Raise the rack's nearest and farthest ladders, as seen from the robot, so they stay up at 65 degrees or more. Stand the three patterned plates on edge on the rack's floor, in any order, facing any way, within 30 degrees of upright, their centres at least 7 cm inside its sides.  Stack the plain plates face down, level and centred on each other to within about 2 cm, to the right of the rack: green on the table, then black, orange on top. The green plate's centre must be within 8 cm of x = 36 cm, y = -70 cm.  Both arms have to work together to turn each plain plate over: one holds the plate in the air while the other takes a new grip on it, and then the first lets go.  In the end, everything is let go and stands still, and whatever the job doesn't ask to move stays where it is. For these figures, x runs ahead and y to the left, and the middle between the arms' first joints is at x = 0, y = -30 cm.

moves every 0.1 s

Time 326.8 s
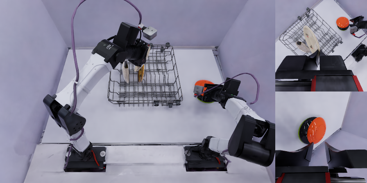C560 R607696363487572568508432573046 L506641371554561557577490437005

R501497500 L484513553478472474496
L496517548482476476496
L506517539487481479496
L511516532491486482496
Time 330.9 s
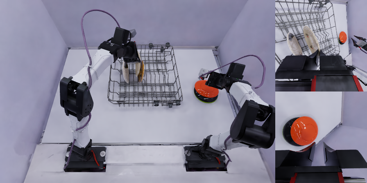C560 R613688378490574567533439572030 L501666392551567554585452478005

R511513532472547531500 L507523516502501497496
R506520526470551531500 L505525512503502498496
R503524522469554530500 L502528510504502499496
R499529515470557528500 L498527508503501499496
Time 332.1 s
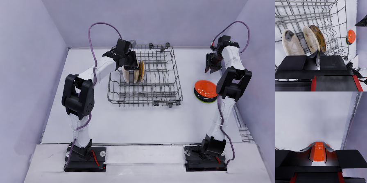C560 R616706405502596529599502489030 L500683392548570553587456478005

R497519489493505500500 L502511506499499504496
R497517490494503500500 L501510505499498504495
R497517490494502500500 L501510505499498503496
R497517490493502500500 L501510505499498503496
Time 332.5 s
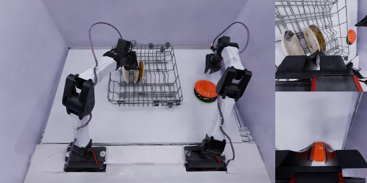C560 R616707404502596528599502487030 L500684392548570553588457479005

R497515490494502499500 L501510506499498503496
R497513491494502499500 L500510505499499503495
R497512492495501500500 L500507503
R498507495497500500500 L500507502
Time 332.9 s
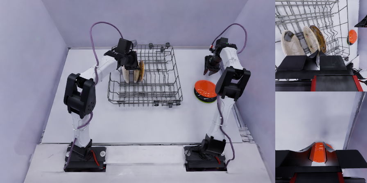C560 R616710403503597525599501485030 L500684393547571552588457479005

R500504496 L500507502
R501501496 L500507502
R500500498 L500506502
R500499498 L500506502
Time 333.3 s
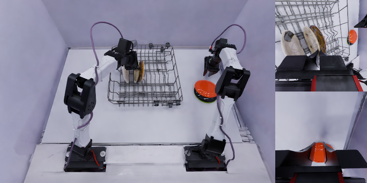C560 R616711402503597523599500485030 L501684393547571552588458479005

L499506502
L499506502
L500506502
R501498500 L500506502
R501498501 L499506502
R501498501 L499506502
R501498501 L499506502
R501498501 L499506502
R501498501 L499506502
R501498501 L499506502
R500498501 L499506502
R500498501 L499506502
R501502506503500500500 L499506502
R503506511506500499500 L499506502
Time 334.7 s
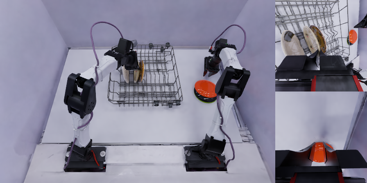C560 R615712402503597523599501485030 L501684393547572552588458479005

R503510508505500499500 L499506502
R501511503504500500500 L500506502
R501504503505500500500 L500506502
R501498504506499499500 L499506502
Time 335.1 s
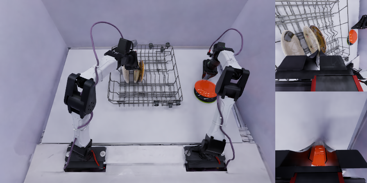C560 R615717401503598521599501485030 L501684393547572552588458479005

R500500500500500500500 L499506502
R500500500 L499506502
L499506502
R499499502 L499506502
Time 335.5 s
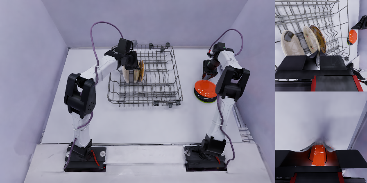C560 R615717400503598521599501485030 L501684393547572552588458479005

R500499503 L500506501
R501499503 L499506502
R501500504 L499506502
R501501503 L499506502
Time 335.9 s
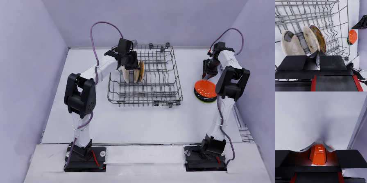C560 R615716400503598522599501485030 L501684393547572552588458479005

R500503501 L499506502
R500503500 L499506501
R499501499 L499506501
L499506502
L499506501
R500496497501500500500 L499506502
R500492496502499500500 L499506502
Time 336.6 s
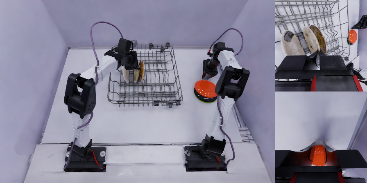C560 R615717401503598521599501485030 L501684393547572552588458479005

R500492492 L499506501
R498492490 L499506502
R498492487 L499506502
R499492487 L499506502
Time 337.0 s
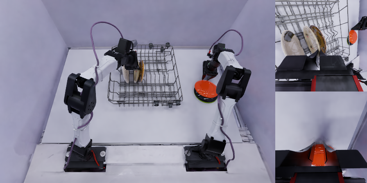C560 R615717398503598522599500485030 L501684393547572552588458479005

R499492489 L499506501
R500492489 L500506502
R500492489 L499506502
R500492488 L499506501
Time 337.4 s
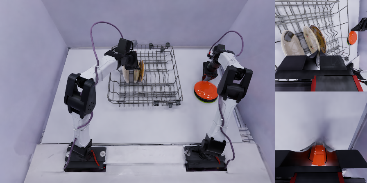C560 R614717396503597522599500485030 L501684393547572552588458479005

R500492487 L500506501
R500491488 L499506501
R501492491 L499506502
R501492494 L499506502
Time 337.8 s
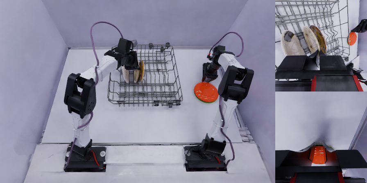C560 R613717394503598521599500486030 L501684393547572552588458479005

R502491495 L499506501
R502491495 L500506501
R502491495 L499506502
R502492495 L499506502
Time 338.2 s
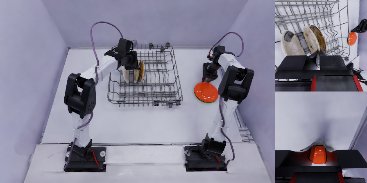C560 R613717393503598522599500486030 L501684393547572552588458479005

R502492496 L499506501
R502492499 L500506501
R501493501 L499506502
R500495501 L499506501
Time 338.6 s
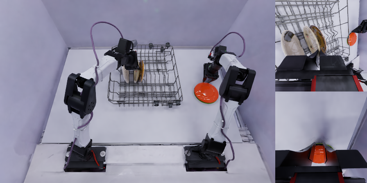C560 R614716393503597522599500486030 L501684393547572552588458479005

R499497501 L499506502
L499506502
L499506501
L500506501
R500493502 L499506502500499501518
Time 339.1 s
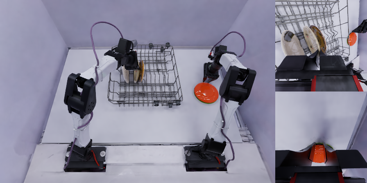C560 R614715393503597523599500486030 L501684393547572552588458479005

R500485503 L499506501500499501518
R500474505 L497500498500500501515
R500465509 L497487493
R501455512 L495475489
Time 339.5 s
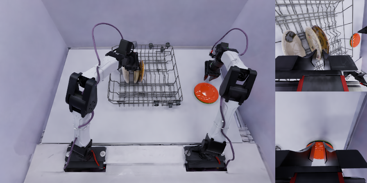C560 R614709393503597523599500486030 L500688394543573553590461481022

R500450510 L493468486
R498456506 L491458484
R497470500 L490447484502501497500
R496493494494501501500 L492441487503501496500
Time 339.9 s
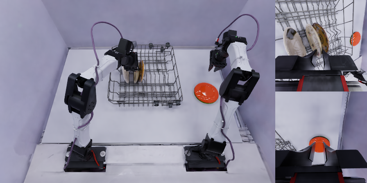C560 R615691397504596529599500486030 L499684392542575551590461481022

R496508494493501502500 L493440489503501496500
R496516497493501501500 L494453490502501497500
R497516501495501501500 L494467489
R498515504497501501500 L494477487
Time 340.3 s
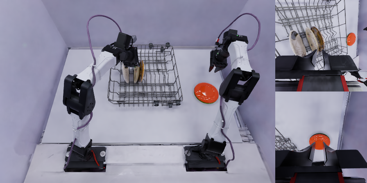C560 R615690395503597525599500486030 L499676392543573553590461481021

R499514505 L494478488
R500513504 L495477490501501497500
R499509504 L496477492502501497500
R500502503 L499481495502501497500
